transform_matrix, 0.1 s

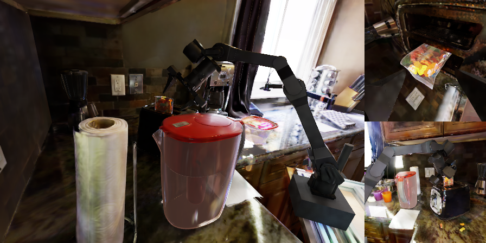R 549 7 231, 61 32 -73, -79 11 -60, 86. Camera 301 622 412, 29 -88 -37, -94 -34 7
matrix: 0.107 -0.788 0.606 0.549 -0.942 0.114 0.315 0.007 -0.318 -0.605 -0.730 0.231; gripper: 0.086

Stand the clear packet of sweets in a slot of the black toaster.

matrix: 0.110 -0.783 0.613 0.545 -0.943 0.112 0.313 0.008 -0.314 -0.612 -0.726 0.237
